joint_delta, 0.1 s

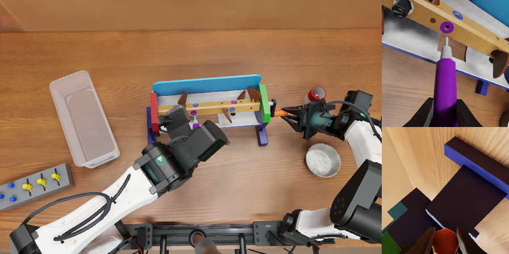R joints -25 94 55 -36 -55 53, 344 -260 139, 51 66 -55, -71 -5 -70, 21. L joints -53 76 69 -52 -19 -75, 241 16 234, 55 -21 -81, 31 -85 43, 19. Camera 29 40 917, 33 -1 -94, -2 -100 1

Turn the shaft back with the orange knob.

R500501501500500500489 L499493499499499498486
